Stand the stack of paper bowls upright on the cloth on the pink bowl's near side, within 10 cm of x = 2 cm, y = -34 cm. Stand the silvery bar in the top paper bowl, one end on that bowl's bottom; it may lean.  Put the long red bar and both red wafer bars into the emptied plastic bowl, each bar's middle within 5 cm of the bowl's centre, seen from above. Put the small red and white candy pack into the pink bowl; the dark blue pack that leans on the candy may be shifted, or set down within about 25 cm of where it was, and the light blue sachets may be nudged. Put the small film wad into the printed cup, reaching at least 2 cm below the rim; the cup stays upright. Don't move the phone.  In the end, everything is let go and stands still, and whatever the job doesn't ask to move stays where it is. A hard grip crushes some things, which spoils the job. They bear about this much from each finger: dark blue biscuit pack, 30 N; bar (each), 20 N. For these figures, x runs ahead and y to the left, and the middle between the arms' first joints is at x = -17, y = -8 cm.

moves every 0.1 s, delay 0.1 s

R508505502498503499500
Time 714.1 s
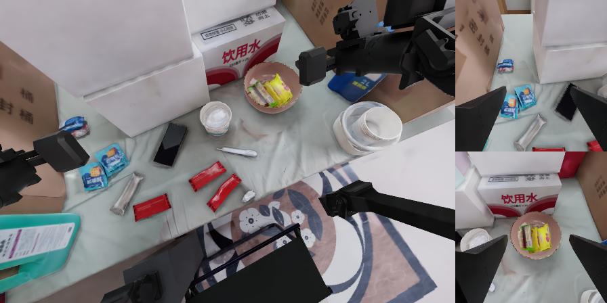C571 R551578337471566569593501538086 L409578283475565572594500534087

R529519507492511497500
R556535509484522496500
R580548504477531496500
R593553491473537496500
R596552476472539497500
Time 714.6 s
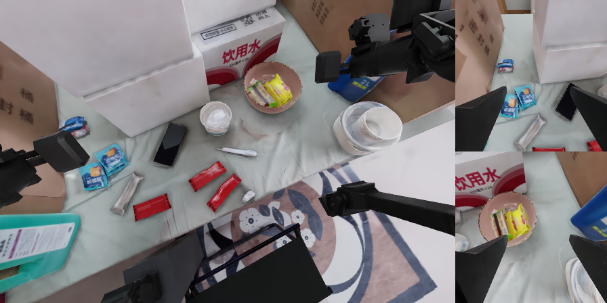C571 R581596338499585552600501499086 L409578283475565572594500534086

R589546463472538499500
R573537457475534501500
R553526460480527501500
R530515473488517501500
R512505489495507500500
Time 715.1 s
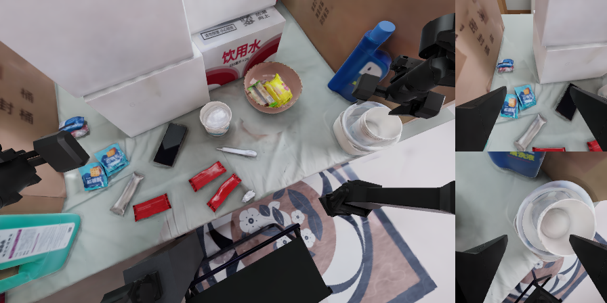C571 R613612319517598511586491450086 L409578283475565572594500534086

R502501498
hold
hold
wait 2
R501506502500500500494
R502511504500501500494
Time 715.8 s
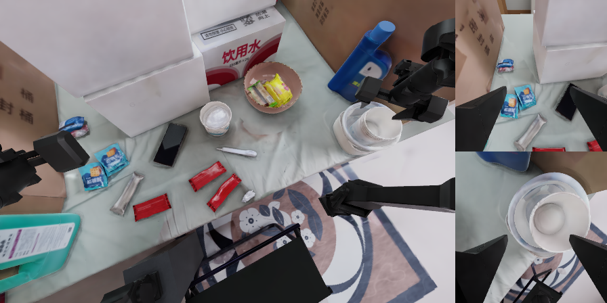C571 R613613319517598510586491449083 L409578283475565572594500534086

R502514505500501500488
R502514505500501500488
R502514505500501500494
R501513506500501500488
R501514505500500500488
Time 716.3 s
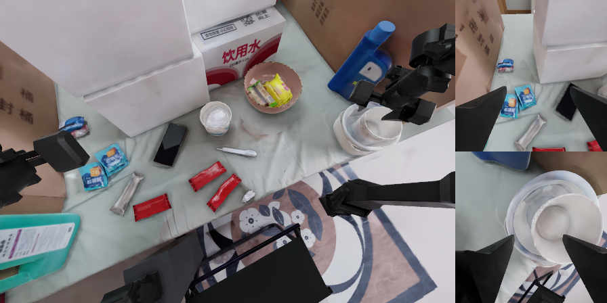C571 R614620321517598510585491448060 L409578283475565572594500534086

R500514504500500500488
R498513503500500500488
R498513502500500500488
R498510501501500500495
R498507501
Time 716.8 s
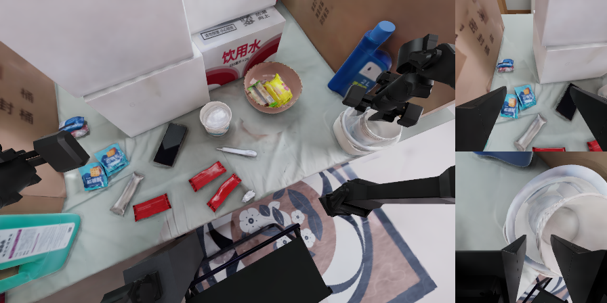C571 R614626322517598510585491448038 L409578283475565572594500534086

R499503501500500500488
R500500501500500500488
R500500500500500500488
R500500500500500500492
R500500500500500500493
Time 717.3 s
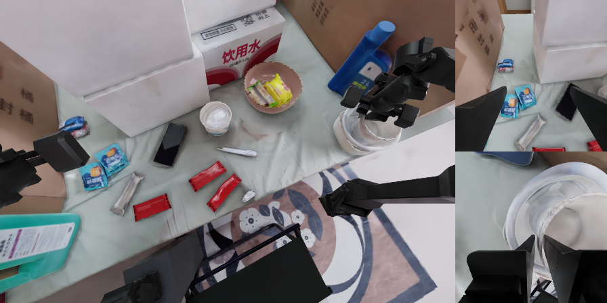C571 R613627322517598510585491448011 L409578283475565572594500534086

R500500500500500500495
R500500500500500500496
hold
hold
R500487500500500500504
R500475500
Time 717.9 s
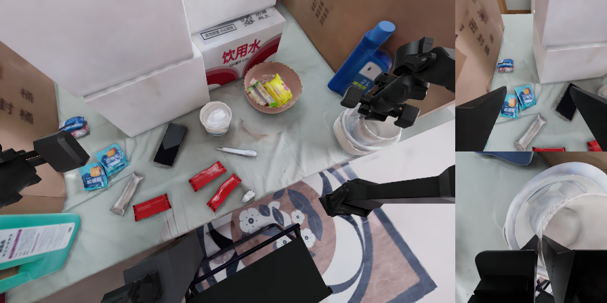C571 R614625323517598510585491448003 L409578283475565572594500534086

R500459501
R500451500
R500445501504500499500
R500446500505500499500
R500453500505500499500
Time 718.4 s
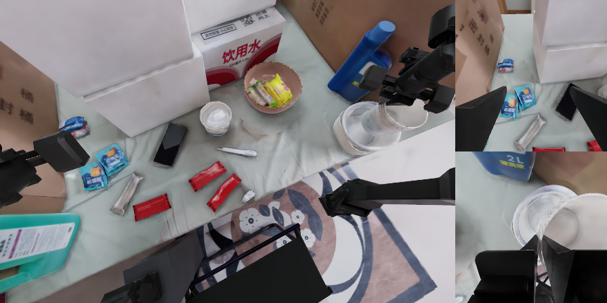C571 R614602323518598513585492448003 L409578283475565572594500534086

R500459501504500499500
R500479500
R500493500
hold
hold
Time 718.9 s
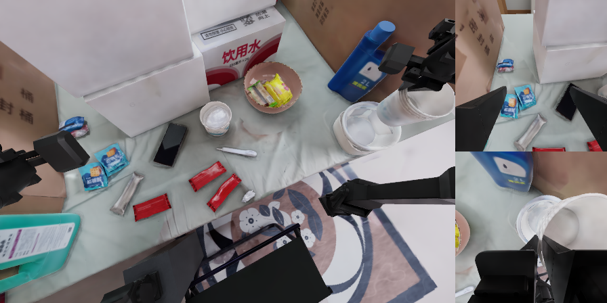C571 R614592323518597516585493447003 L409578283475565572594500534086

hold
R498500501
R490502501500497500500
R480505502500493500500
R470508502499489500500
R461510500499486500500
R454512497499484500500
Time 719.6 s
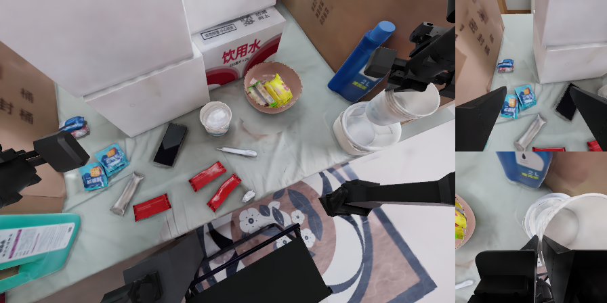C571 R604594324516597517590493457003 L409578283475565572594500534086

R449513494499482500500
R446516489499480500500
R444517483499479500500
R445519477499478500500
R448519472499477500500
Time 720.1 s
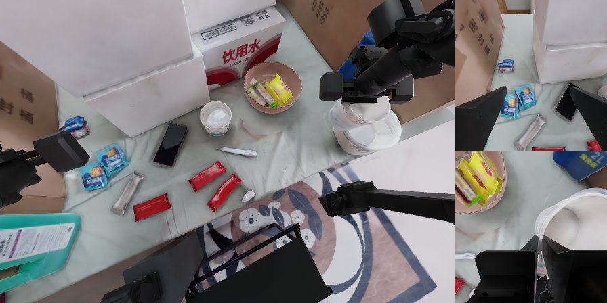C571 R575602318509598520600492494003 L409578283475565572594500534086

R453520468499477499500
R458520465499478499500
R463520463499478499500
R470519463499479499500
R476518464499481499500
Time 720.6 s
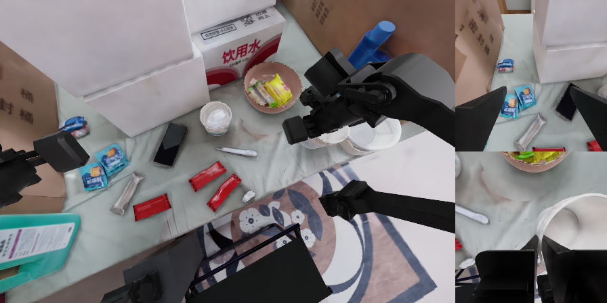C571 R554612300502598520594491533003 L409578283475565572594500534086

R481516467499483499500
R486514471499485499500
R490512477500488500500
R494509483500492500500
R497505490500495500500
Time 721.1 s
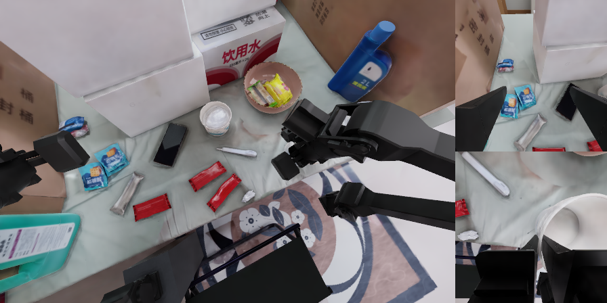C571 R548619287498598519583491554003 L409578283475565572594500534086

R499502496
hold
hold
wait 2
R500505500
R500510500
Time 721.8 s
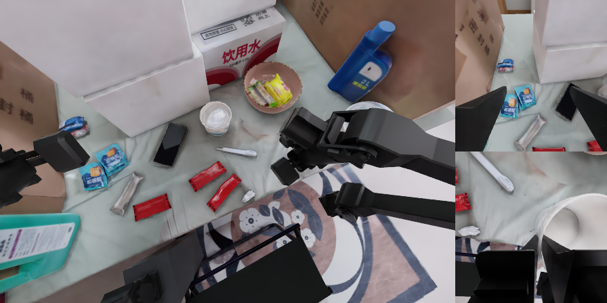C571 R548620286498598519583491556003 L409578283475565572594500534086

R500512500
R501512500
R500512500
R500512500
R500511500
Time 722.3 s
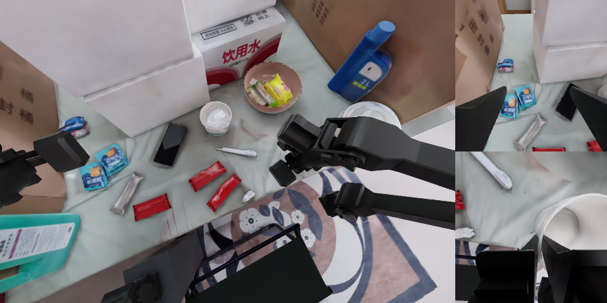C571 R548626286498598519583491556003 L409578283475565572594500534086

R500510500
R500507500
R500505500
R500503500500500500528
R501502500500500499528
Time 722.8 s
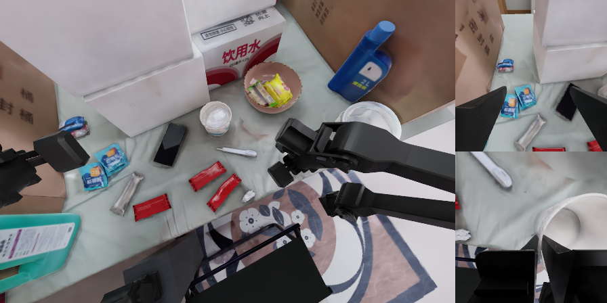C571 R548629286497598520583491556011 L409578283475565572594500534086

R501501499500500499519
hold
hold
hold
hold
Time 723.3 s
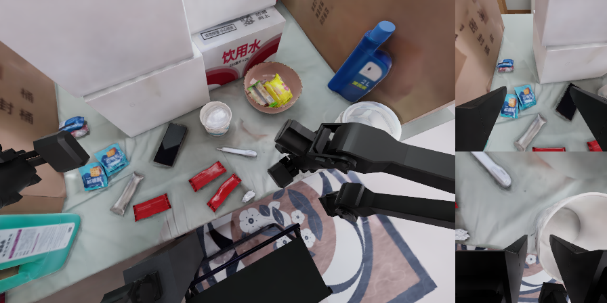C571 R548629286498598520582490556030 L409578283475565572594500534086

hold
R500491500
R500482501
R499471500500500501521
R500465500500500500521
R500466500500500500540
R500471500500500500532
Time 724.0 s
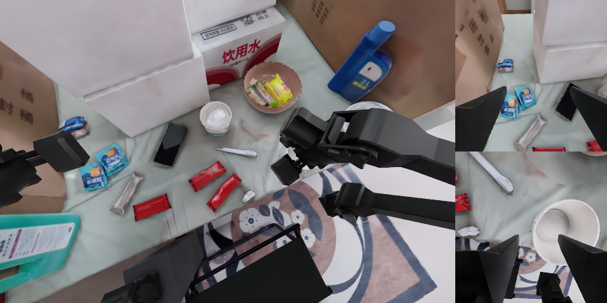C571 R548616286498598520583490556064 L409578283475565572594500534086

R499484500500500500522
R500495500
hold
hold
hold
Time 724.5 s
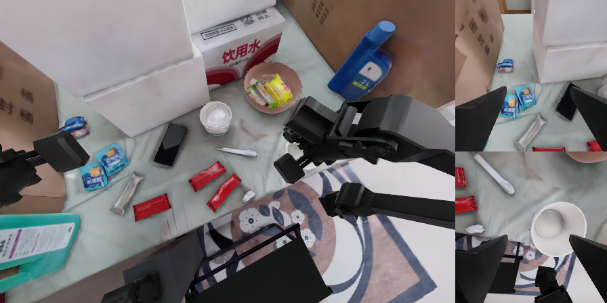C571 R548612286498598520583490556086 L409578283475565572594500534086

hold
R498500500500498500500
R495502498499494500500
R490505496498488499500
R486507494498482498500
R482510492497477498500
R479512490497473498500
R477513487497469497500
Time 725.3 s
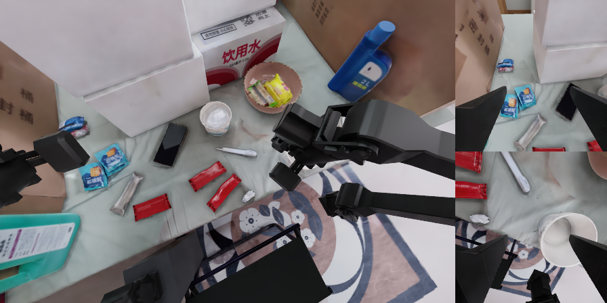C571 R540616284495599514560492579086 L409578283475565572594500534086

R475515485497466497500
R475516483497464498500
R476517480496463499500
R477517479496463499500
R478518478497463499500
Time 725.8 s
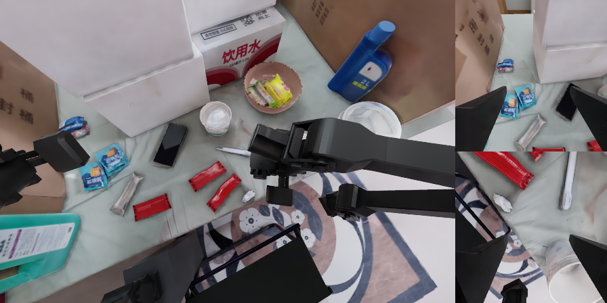C571 R528624275492600503502497600086 L409578283475565572594500534086

R480517478497465500500
R483516478497467500500
R486515479497470500500
R488513482498474501500
R491511484498479501500
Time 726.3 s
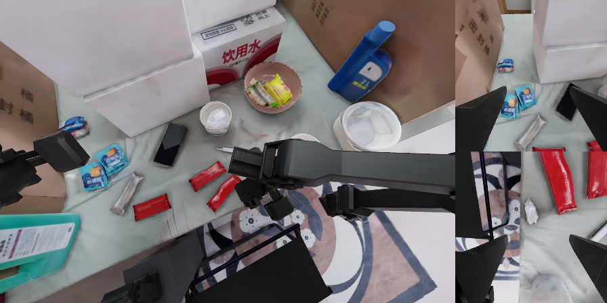C571 R520631265492599494449502586086 L409578283475565572594500534086

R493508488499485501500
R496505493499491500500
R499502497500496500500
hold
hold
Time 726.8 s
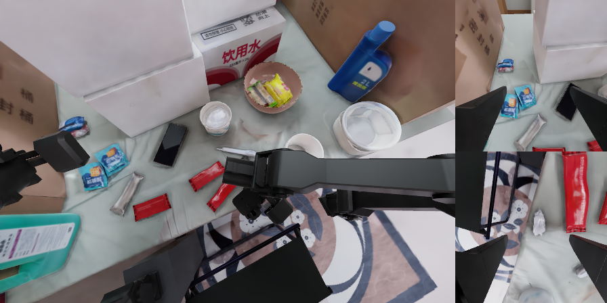C571 R518634262492599491437502578086 L409578283475565572594500534086

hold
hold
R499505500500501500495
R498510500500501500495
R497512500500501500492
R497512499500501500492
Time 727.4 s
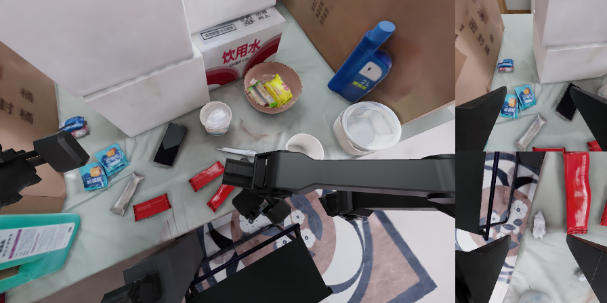C571 R517637262492599491438502578079 L409578283475565572594500534086

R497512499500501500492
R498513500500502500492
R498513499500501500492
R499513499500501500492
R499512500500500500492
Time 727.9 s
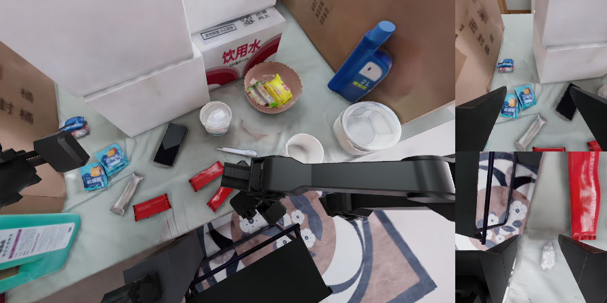C571 R516643261492599492439502579061 L409578283475565572594500534086

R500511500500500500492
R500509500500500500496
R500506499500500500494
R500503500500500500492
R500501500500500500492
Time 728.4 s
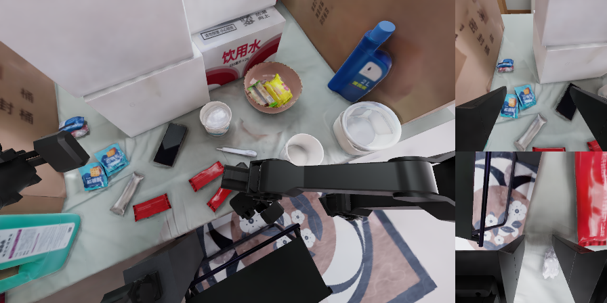C571 R516647261492599492439502579044 L409579283475565572594500534086

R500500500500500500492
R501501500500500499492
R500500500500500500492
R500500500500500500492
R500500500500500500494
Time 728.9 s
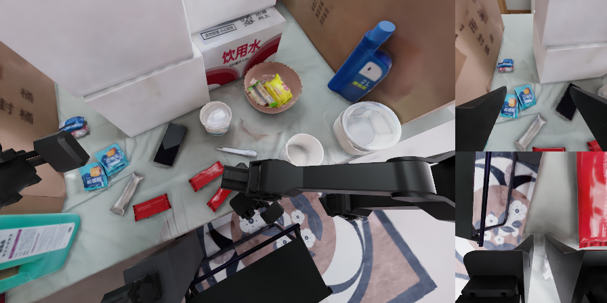C571 R516647261492599492439502579025 L409579283475565572594500534086

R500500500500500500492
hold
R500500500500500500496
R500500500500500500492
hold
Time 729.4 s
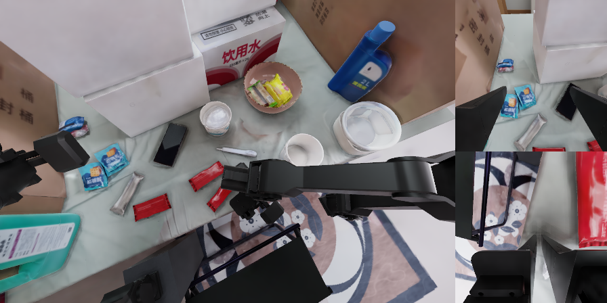C571 R516647261492599492439502579007 L409579283475565572594500534086

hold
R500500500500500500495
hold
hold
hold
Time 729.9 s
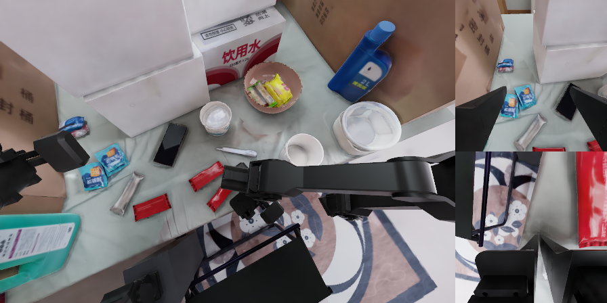C571 R516647261492599492439502579003 L409579283475565572594500534086

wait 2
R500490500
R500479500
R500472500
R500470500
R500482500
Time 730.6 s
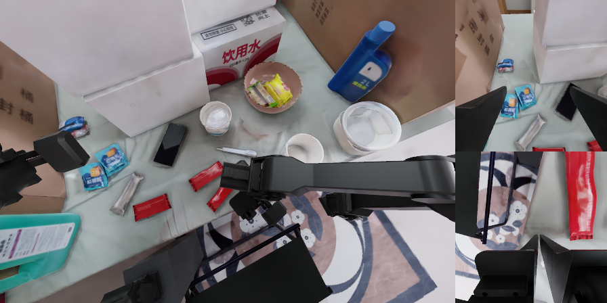C571 R516637261492599492439502579003 L409579283475565572594500534086

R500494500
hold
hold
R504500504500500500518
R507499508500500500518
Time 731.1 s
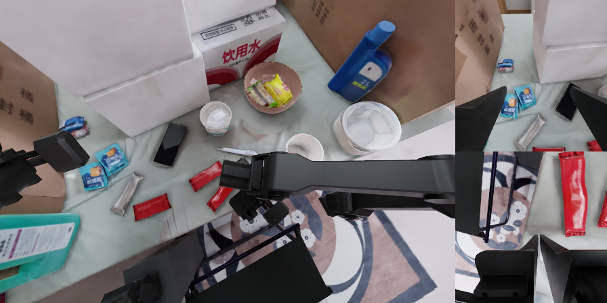C571 R516635262492599492440502580014 L409579283475565572594500534086

R506500506500500500507
R506500505500500499513
R506500505499500500515
R506499506499500500508
R506500506500499500514
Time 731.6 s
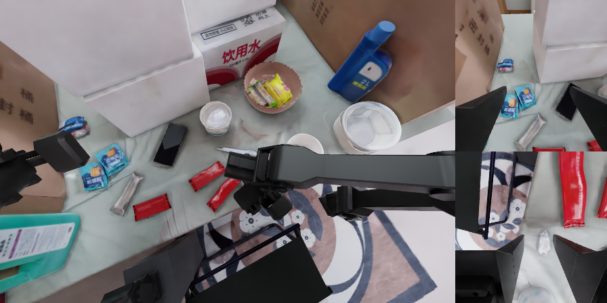C571 R519635265492599491440502580037 L409579283475565572594500534086

R505500506500500500516
R505499505500500500508
R504499504
R504500503500500500516
R504500504500500500517
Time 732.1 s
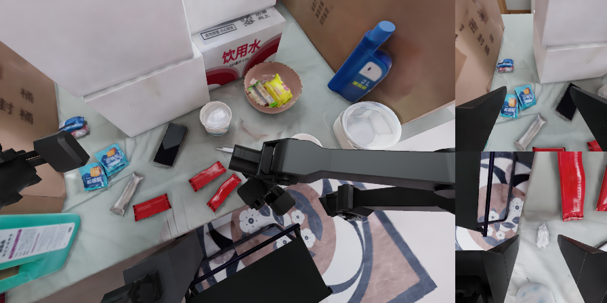C571 R521635267492599491440502580061 L409579283475565572594500534086

R504500504500500500508
R503499503
R503500503
R503500503
R503500503500500500516
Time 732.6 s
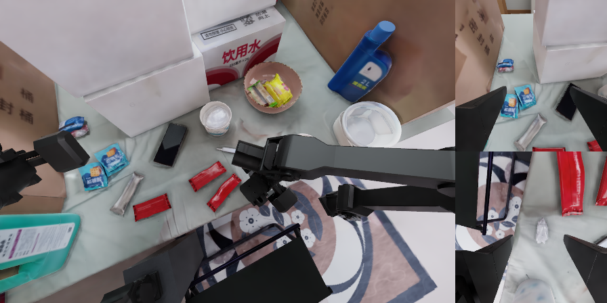C571 R523635269491599491440502580070 L409579283475565572594500534086

R503500503500500500516
R503500503499499500508
R504500503
R503499502
R503500502
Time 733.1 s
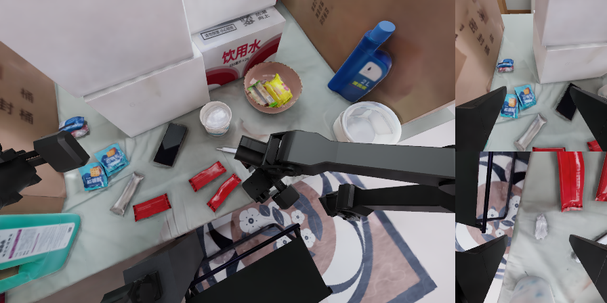C571 R524634271491599491440502580086 L409579283475565572594500534086

R502500502
hold
hold
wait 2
R499505500500501500495
R499512500500501499495
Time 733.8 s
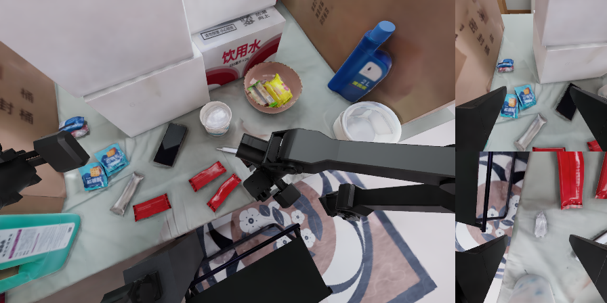C571 R525635271491599491440502580083 L409579283475565572594500534086

R497515501500501499492
R497514502500501500492
R498515501500501500495
R498515501501501500492
R498514500500500500492
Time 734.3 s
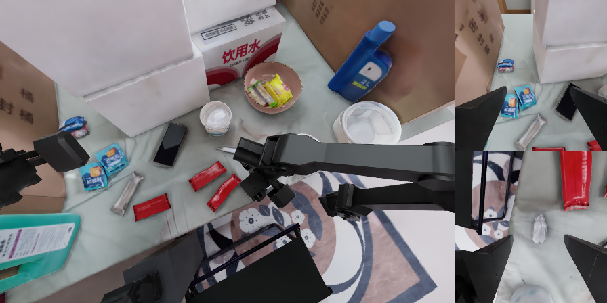C571 R523642272491599491441502580066 L409579283475565572594500534086

R500514500500500500492
R500511500500500500492
R500508500500500500492
R500504500500500499492
R501502499500500499492
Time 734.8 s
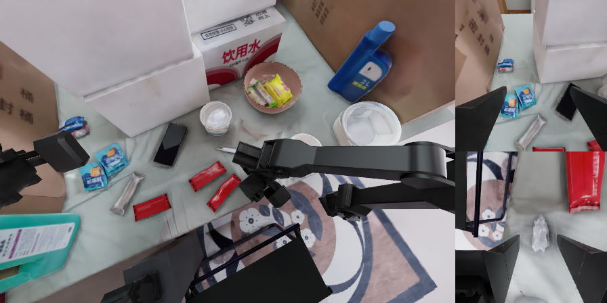C571 R523647272492599491441502580046 L409579283475565572594500534086

R500500500500500500492
R501500500500500500492
R500500500500500500492
R500500500500500500492
R500500500500500500492
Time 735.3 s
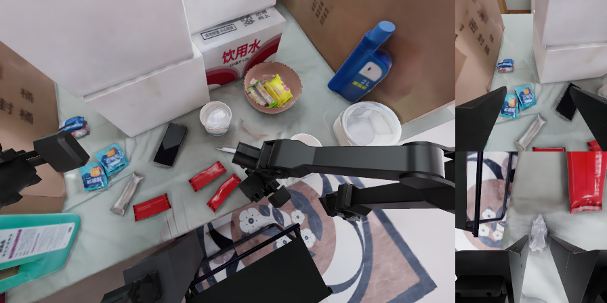C571 R523647272492599491441502580029 L409579283475565572594500534086

R500500500500500500492
R500500500500500500492
R500500500500500500492
R500500500500500500492
R500500500500500500493
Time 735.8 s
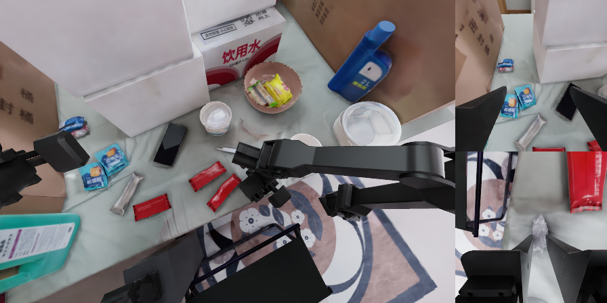C571 R523647272492599491441502580016 L409579283475565572594500534086

R500500500500500500495
R500500500500500500495
R500490500500500500506
R500479500
R500472500
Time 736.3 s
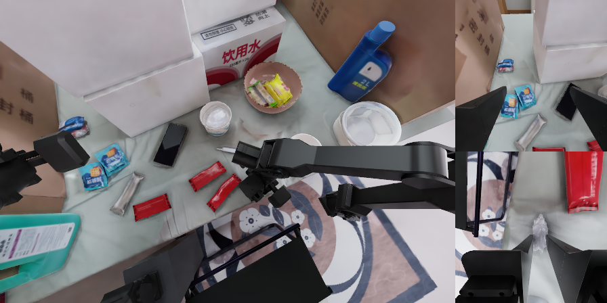C571 R523643272492599491441502580016 L409579283475565572594500534086

R500470501
R499482501
R500494500
hold
hold
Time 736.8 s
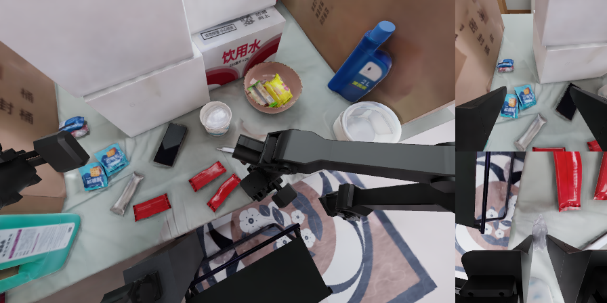C571 R523636272492599491441502580016 L409579283475565572594500534086

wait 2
R497498503500502500500
R490495509500507501500
R480490519501515502500
R472486528501522502500
R466483537501527502500
R463482544501531503500
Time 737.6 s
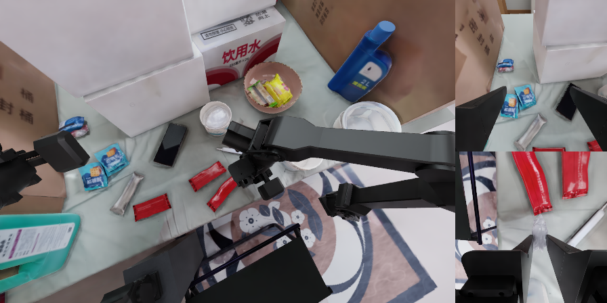C571 R512630282487599495465500594016 L409579283475565572594500534086

R463482550501534504500
R464483554501536505500
R468484556501537505500
R472486556500536506500
R478489553500533506500
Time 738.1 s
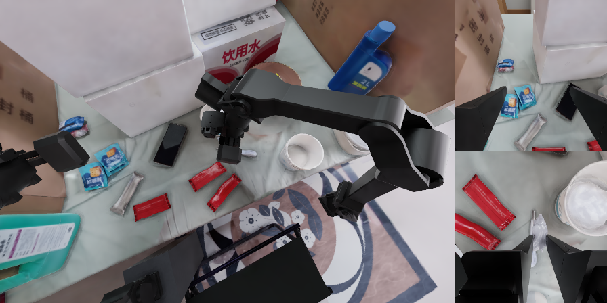C571 R496623309481598508526497596016 L409579283475565572594500534086

R483492548500530506500
R488494541500525505500
R492496531500519504500
R495498518500511502500
R498500507500504501500
